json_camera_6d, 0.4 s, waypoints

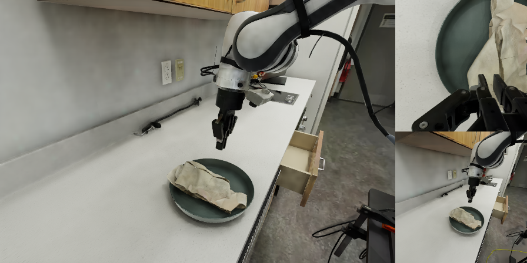R 71 40 582, -13 94 32, -51 21 -83, 15. Camera 633, 3 -88 -47
{"arm": {"position": [0.071, 0.040, 0.582], "rotation": [0.850, 0.274, -0.450, -0.509, 0.209, -0.835], "gripper": 0.015}}

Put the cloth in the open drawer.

{"arm": {"position": [0.044, 0.064, 0.646], "rotation": [0.885, 0.252, -0.390, -0.421, 0.077, -0.904], "gripper": 0.030}}
